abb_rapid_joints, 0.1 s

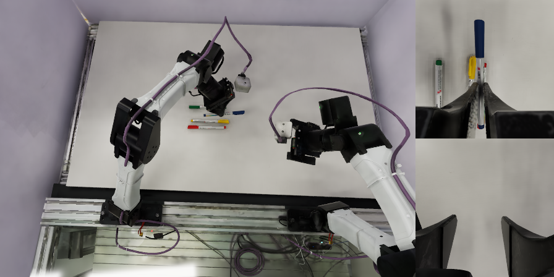R joints 14 69 53 -58 -24 -68, 219 -209 133, 17 47 -87, 99 -10 14, 59. L joints -29 127 107 -60 37 46, 345 17 85, -18 -60 -78, -95 -11 30, 9. Camera 3 47 880, 29 2 -96, 4 -100 -1
T_ROB_R: MoveAbsJ [14.0,68.6,53.5,-57.6,-24.5,-68.4], vmax, fine, tool0;
T_ROB_R: g_MoveTo 58.9;
T_ROB_L: MoveAbsJ [-28.9,126.9,106.6,-60.3,37.2,45.5], vmax, fine, tool0;
T_ROB_L: g_MoveTo 9.0;

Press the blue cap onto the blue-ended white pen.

T_ROB_R: MoveAbsJ [14.9,68.2,55.0,-55.5,-27.5,-67.7], vmax, fine, tool0;
T_ROB_R: g_MoveTo 60.0;
T_ROB_L: MoveAbsJ [-26.2,129.9,110.6,-56.8,35.7,53.5], vmax, fine, tool0;
T_ROB_L: g_MoveTo 0.0;
